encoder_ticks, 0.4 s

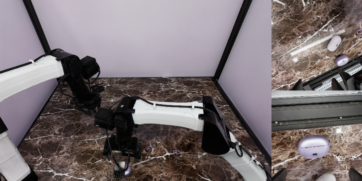R joints 78 138 127 -77 -12 -102, 101 71 74, -18 11 -98, 7 99 10, 91. L joints -34 97 91 -80 13 -15, 240 190 180, -8 -24 -97, -32 -91 25, 44. Camera -179 13 651, 77 0 -64, 0 -100 -1
2936,3615,3494,1177,1917,883,91,1659,3147,3085,1133,2200,1873,44

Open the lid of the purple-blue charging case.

2939,3669,3541,1140,1908,862,92,1659,3147,3085,1133,2200,1873,44
